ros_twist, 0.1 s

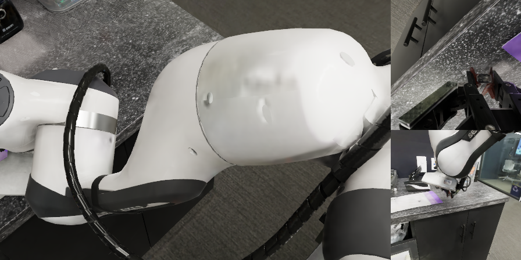R 781 200 54, 33 -23 -92, 67 74 5, 25. Camera 296 317 777, 38 -37 -85, -69 -73 0

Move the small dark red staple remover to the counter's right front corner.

twist: {linear: {x: 0.002, y: -0.023, z: 0.000}, angular: {x: 0.00, y: 0.00, z: 0.00}}
gripper: {position: 0.000}
